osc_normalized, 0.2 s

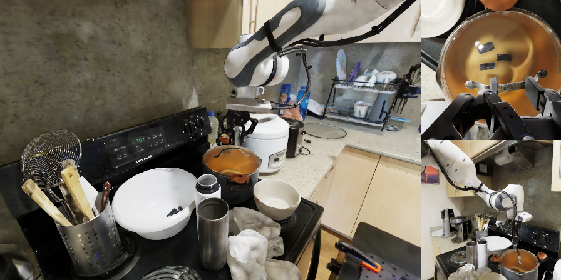R 602 -108 221, 5 3 -100, 73 68 6, 34. Camera 205 443 542, 62 -66 -42, -73 -68 -2

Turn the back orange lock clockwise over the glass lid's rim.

[0.057, -0.049, 0.000, -0.029, -0.014, 0.221, 0.13]
